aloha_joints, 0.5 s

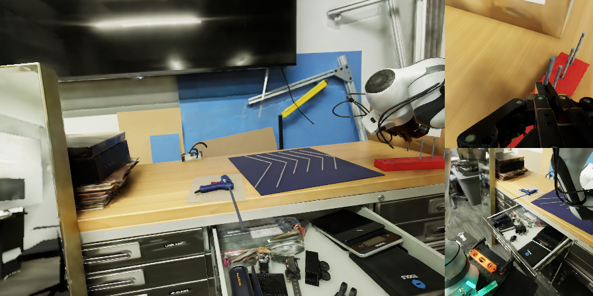R joints -36 24 -1 -108 -92 150 -61, 561 -493 112, 21 -79 -57, -97 -24 -2, 2. Camera 73 357 298, 92 -31 -23, -33 -94 -7
[-0.625, 0.417, -0.019, -1.892, -1.611, 2.623, -1.066, 0.02]

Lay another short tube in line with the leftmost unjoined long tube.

[-0.610, 0.316, 0.041, -1.997, -1.464, 2.629, -0.776, 0.00]
